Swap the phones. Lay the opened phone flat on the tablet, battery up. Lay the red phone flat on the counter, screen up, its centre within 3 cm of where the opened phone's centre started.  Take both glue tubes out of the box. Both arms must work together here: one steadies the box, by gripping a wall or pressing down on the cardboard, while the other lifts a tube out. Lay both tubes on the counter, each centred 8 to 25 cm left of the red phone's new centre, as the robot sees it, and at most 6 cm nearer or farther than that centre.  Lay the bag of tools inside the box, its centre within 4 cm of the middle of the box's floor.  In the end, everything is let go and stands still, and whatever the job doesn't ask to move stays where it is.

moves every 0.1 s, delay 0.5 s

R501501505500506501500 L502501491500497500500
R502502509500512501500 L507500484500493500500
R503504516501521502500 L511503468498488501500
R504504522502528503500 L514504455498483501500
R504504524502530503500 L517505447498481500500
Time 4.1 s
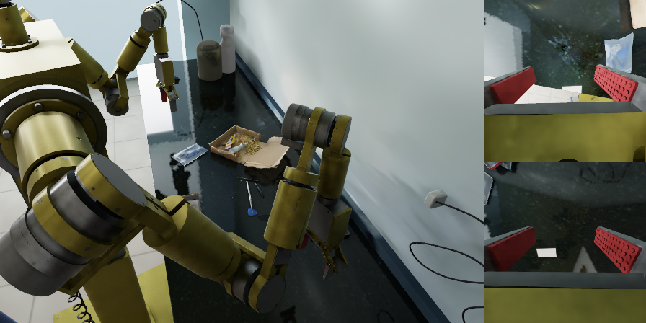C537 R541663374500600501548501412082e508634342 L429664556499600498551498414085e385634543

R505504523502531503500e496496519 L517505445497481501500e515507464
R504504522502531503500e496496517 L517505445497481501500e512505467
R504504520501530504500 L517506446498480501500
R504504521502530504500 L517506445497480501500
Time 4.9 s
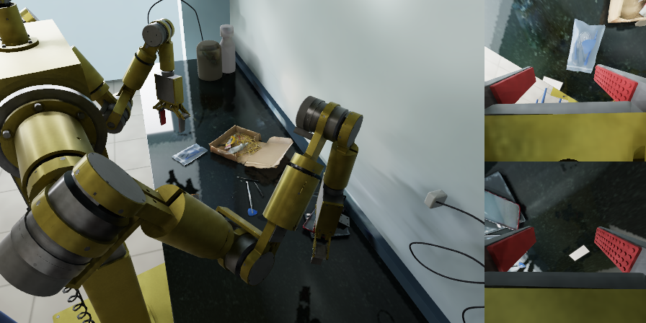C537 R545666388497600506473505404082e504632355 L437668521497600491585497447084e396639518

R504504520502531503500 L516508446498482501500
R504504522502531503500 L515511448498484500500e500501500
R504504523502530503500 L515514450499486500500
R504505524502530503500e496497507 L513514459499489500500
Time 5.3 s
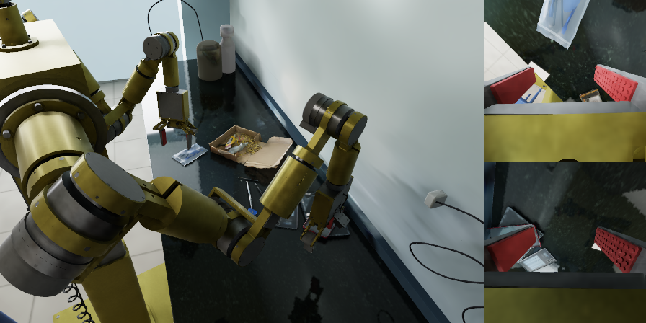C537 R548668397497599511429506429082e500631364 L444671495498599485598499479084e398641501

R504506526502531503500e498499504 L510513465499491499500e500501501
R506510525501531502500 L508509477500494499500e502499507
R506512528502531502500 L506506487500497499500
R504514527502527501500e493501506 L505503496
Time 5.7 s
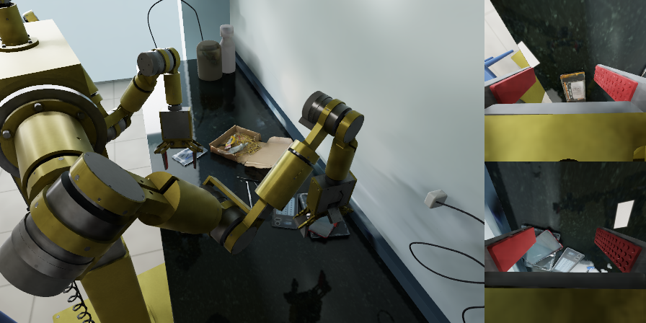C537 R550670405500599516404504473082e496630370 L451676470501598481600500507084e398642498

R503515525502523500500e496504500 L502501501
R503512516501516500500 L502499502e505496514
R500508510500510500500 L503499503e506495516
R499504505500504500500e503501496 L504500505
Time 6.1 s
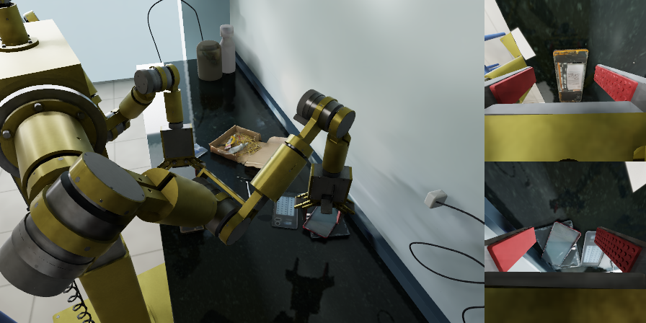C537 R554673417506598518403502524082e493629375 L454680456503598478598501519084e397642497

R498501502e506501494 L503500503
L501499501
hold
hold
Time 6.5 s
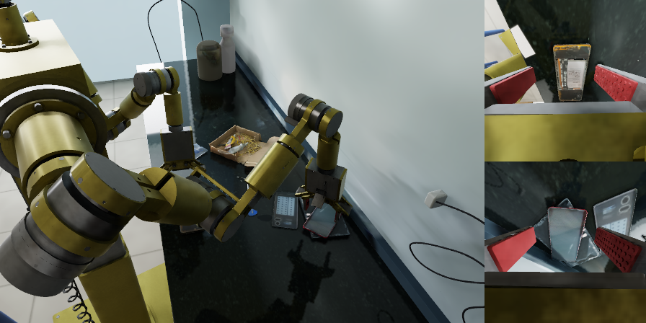C537 R557678426512598518416501554082e491629377 L454681454503597478598501520084e398642498

hold
hold
hold
R504505507 L503505497
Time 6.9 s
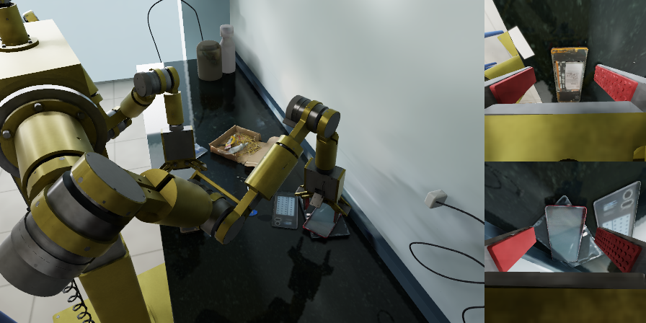C537 R557679427512598518417500556082e491630376 L454681455504598479598500520084e398641500

R509510514500501500500 L506510493
R512517519 L507516491
R515521523500501500500e522488492 L508521490500501501500
R509519513e521496486 L504518494
R504517499 L500513499
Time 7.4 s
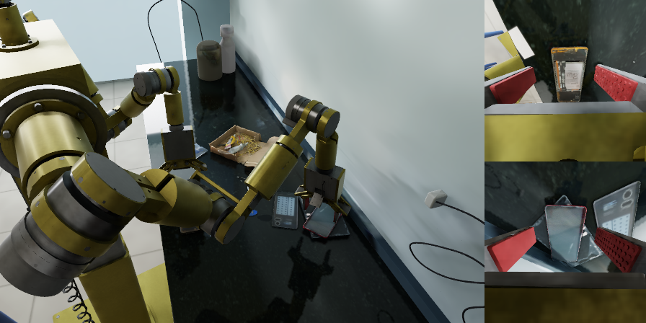C537 R557680427512598518417500556082e492629376 L455681455504598479598500520084e398641500

R501509499 L500506500
Le501499505
Le501499505
hold
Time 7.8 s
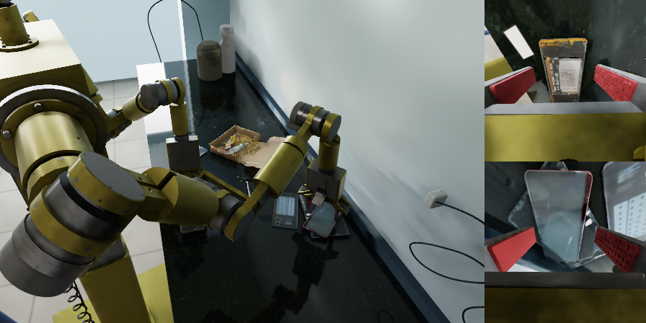C537 R561687436512598518418500557082e496626375 L458688452504598479598501520084e398642500

hold
hold
R501503499 L499503500
R502506498 L498506500
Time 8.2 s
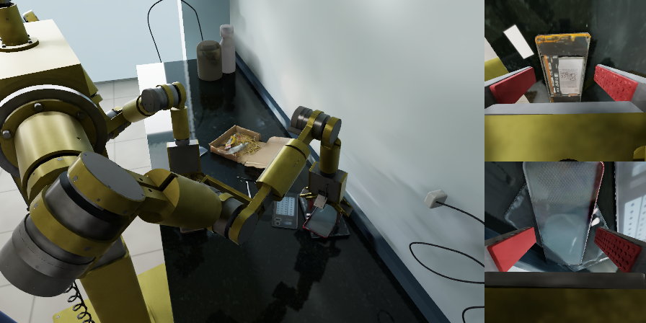C537 R563689436513598518418500557082e498627373 L458691451503598478598501519084e398642500

R501507498 L499506500
R500507500e511500488 L500506500
R500504500499500500487e514499486 L500504500501500500479
R502501496499500500487 L499501500501500500479
R501500499500500500489 L500500500500500500486
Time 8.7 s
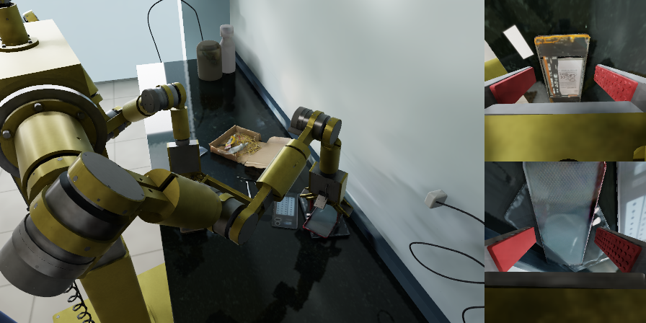C537 R563690436513598518418501557082e498627373 L458691451504598478598501519084e398642501

R500500500500500500493 L500500500500500500494
R500500500500500500493 L500500500500500500494
R500500500500500500493 L500500500500500500494
L500500500500500500504
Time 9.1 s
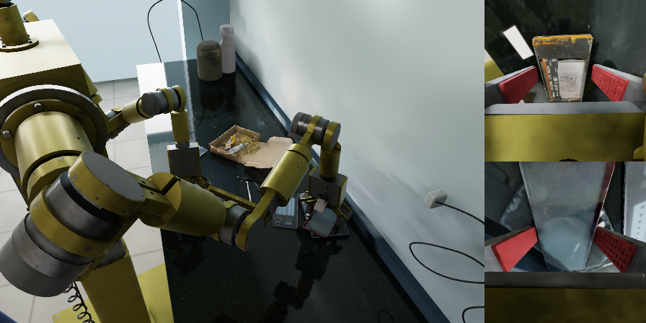C537 R563692436513598517418501557079e501627369 L458693451504598479598500520074e397642501

R498490500 L500492500
R496480500 L500483500
R481472502500497500490 L501470503
R467467503500493500490e500505496 L501459507
R452482505501489500490e494515490 L502470526
R443498503500486499490 L503486545
R438503504500485500490 L502495552
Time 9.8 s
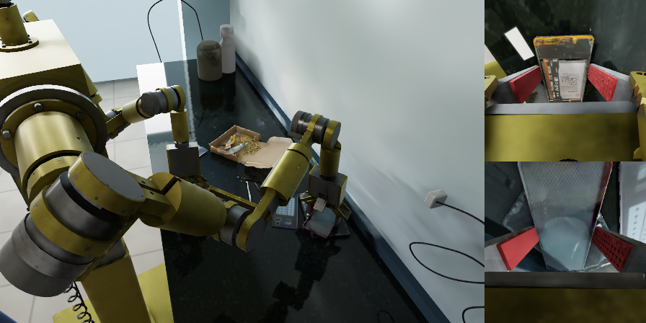C537 R562691435512598517418500557077e501627369 L457692452503598480598501519070e398642501

R438502504500484500490 L501499552e494496545
R438502504500484500490e490515490 L501500544e494494544
R438502505500485501490e493512489 L501500538
R441501503500485500490 L501500525
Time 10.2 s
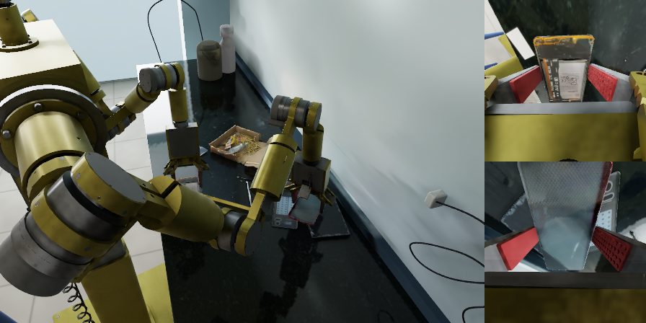C537 R546680437510598519411500546077e499631367 L458678459503598479598501519070e401638503

R440501504500485500490 L500500517
R438502504500484500490 L500500508e498496516
R438501504500484500490e488507500 L500500502e499495515
R438502503500485500490e488505502 L500500502
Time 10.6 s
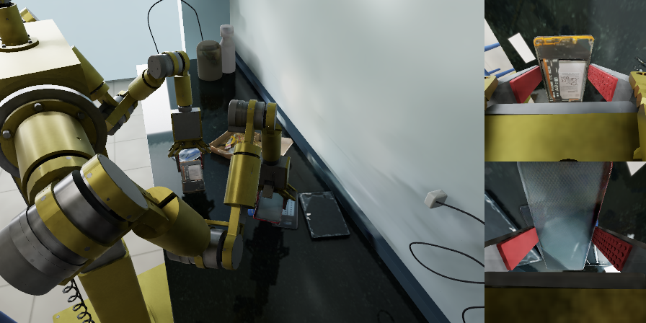C537 R519680439506598521403500524077e491639365 L458678480503598480598501520070e399637519

R439504503500485500490
R447514503500490500490
R455522503500494500490
R470523501500496501490 Le499497508
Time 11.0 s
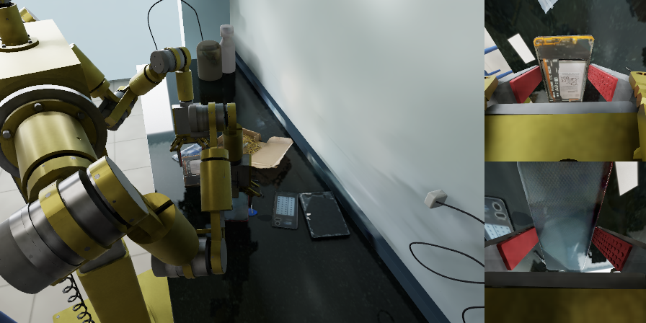C537 R492681440500598521400500500077e483643365 L458678485503598479598501519070e398636525

R484522500 Le499497509
R493516498e484508493
R498511498e485507496
R498505500500501500514
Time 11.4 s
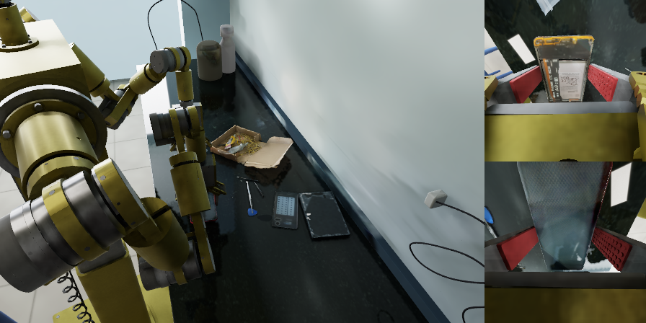C537 R467685442497598521402501482077e477646366 L458678485503598479598501519070e398635526

R499501500500501500507
R500500500500500500506
hold
hold
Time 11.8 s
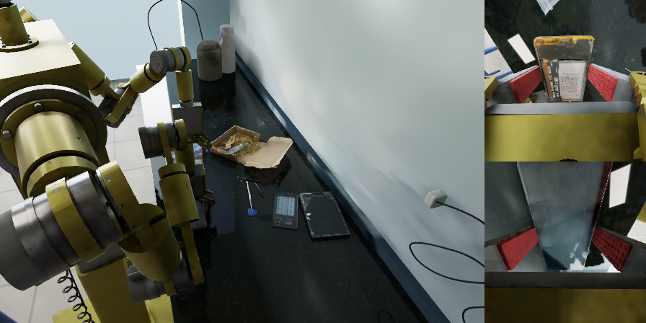C537 R461693442496598521402500480077e471650363 L458678485503598479598501519070e398634528

hold
R500490500
R500479500
R504464509 L503501491
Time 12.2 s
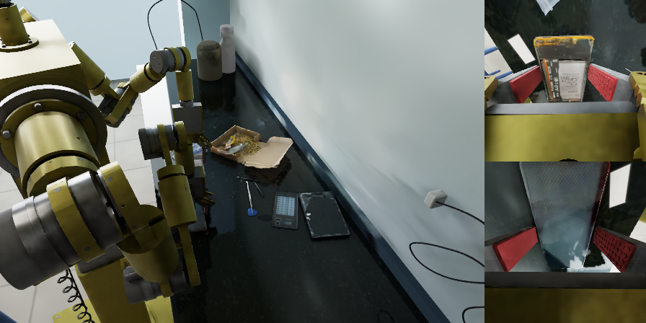C537 R461694442496598521402500481080e470650362 L458678485503598479598501519070e398634528

R508452516 L506503483
R513458523 L509504474
R516468528 L511505468
R512478522 L509504475
R510485514e524480511 L506503483
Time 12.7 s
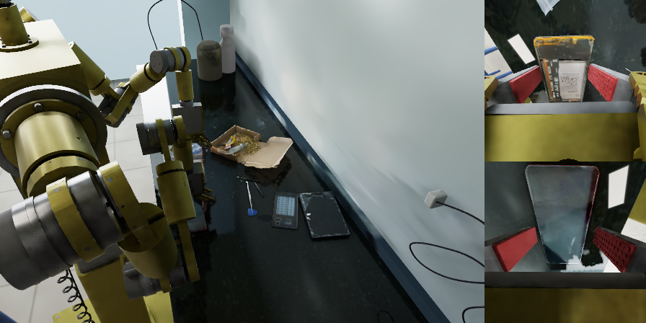C537 R461688442496598520402500480080e470648366 L458678485503598479598501519070e399634527

R505492507e514489505 L502501493
R503498502
hold
hold
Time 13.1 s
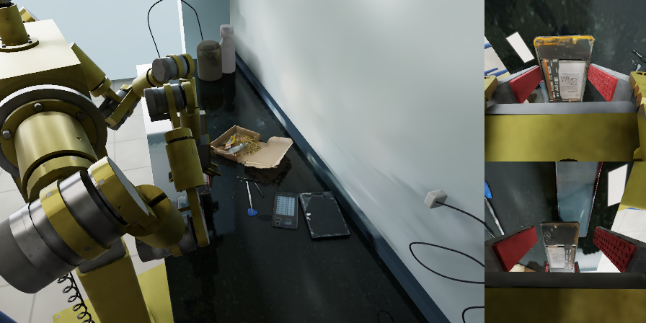C537 R466672451496598521402500480080e474638379 L462680474503598480598501519070e402633522

hold
R498507507
R496515514
R496521516
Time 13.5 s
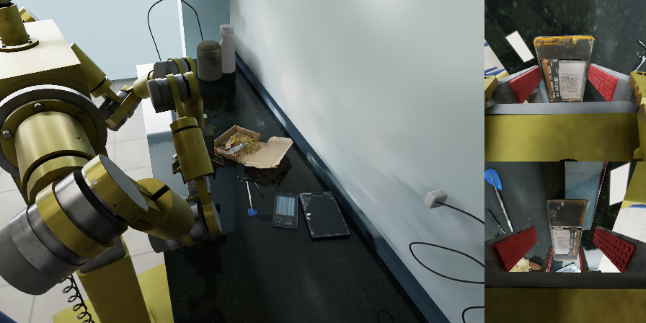C537 R468669454496598521402501480080e480634382 L463680471503598480598501519070e404633519

R496525517e506498499
R497520509e508499497
R501515500
R500508499500500500483
R500502499500500500483
R500500500500500500486
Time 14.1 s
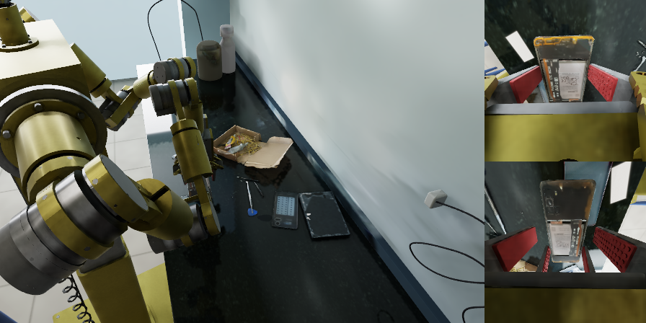C537 R466676460496598521402500481080e480634381 L463680471503598480598501519070e404633519

R500500501500500500493
R500500500500500500493
R500500500500500500493
L500500500500500500514
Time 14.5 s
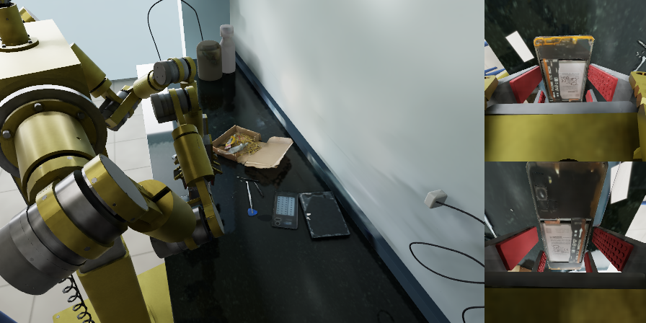C537 R466681462496598521402500481074e481634380 L463680471503598480598501520070e404633519

L500500500500500500514
L500500500500500500511
hold
R502499490 L499493506
R504499481 L498486512
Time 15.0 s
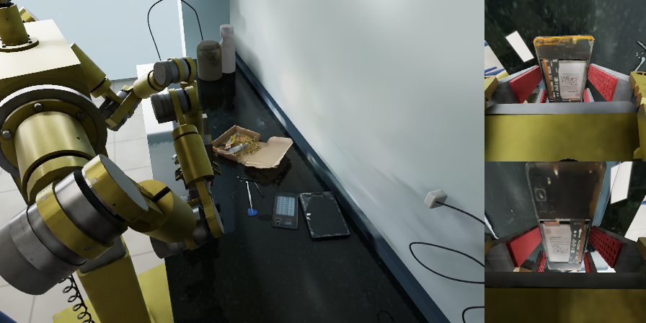C537 R466681462496598521402500481070e481634380 L463680471503598480598501520071e404633519

R513499468 L502482526501502499500
R521497457 L506479540502504498500
R538499468500502500490 L515490549503507497491
R553501481500504500490 L522502553504510496491
